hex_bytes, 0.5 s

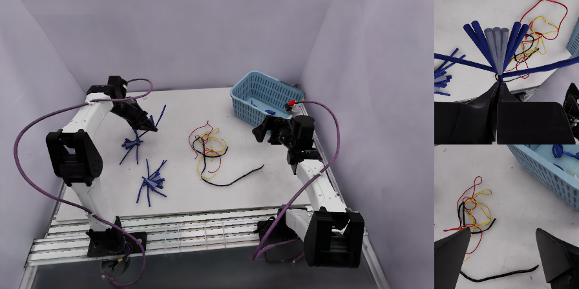R 174 675 529, -40 34 85, 88 41 25, 86. L -266 703 567, 45 86 24, 66 -50 56, 3. Camera 864, -1 82 57, 100 1 0

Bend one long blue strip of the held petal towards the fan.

89A6BE8569E272D99F000667A3787F53C72D969FFF
